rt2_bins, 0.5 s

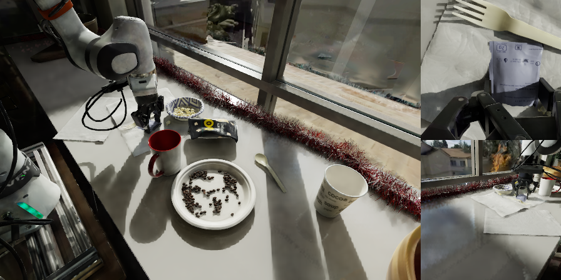R 395 39 13, -1 0 -100, 93 36 0, 56. Camera 141 -537 490, 51 54 -67, 74 -68 1

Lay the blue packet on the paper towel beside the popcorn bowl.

0 141 140 172 128 128 128 144
